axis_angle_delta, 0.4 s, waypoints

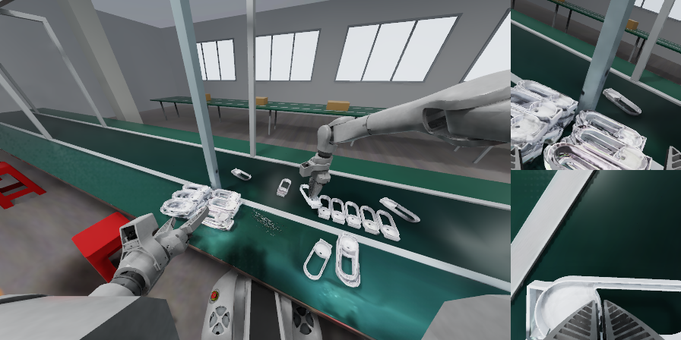R 438 -269 87, 0 0 -100, 98 21 1, 4. L 215 256 207, 94 -2 -35, 10 -95 30, 119. Base. Camera -117 26 611, 84 0 -55, 0 -100 0

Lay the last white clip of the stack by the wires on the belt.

right position: 1.8 -0.8 -2.3; rotation: 0.02 0.03 -1.00 16.1; gripper: 0.0
left position: 0.0 0.0 0.0; gripper: 11.9
base: -0.1 0.0 -0.1
